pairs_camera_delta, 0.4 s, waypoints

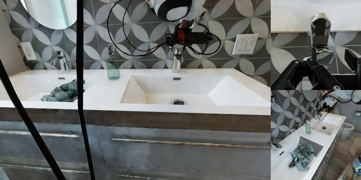R 225 -220 704, 11 38 92, -99 -3 13, 56. Camera 272, -4 -90 -44

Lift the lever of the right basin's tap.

position x=+10 y=+2 z=+2 rotation rx=+1.1 ry=+1.3 rz=-0.6
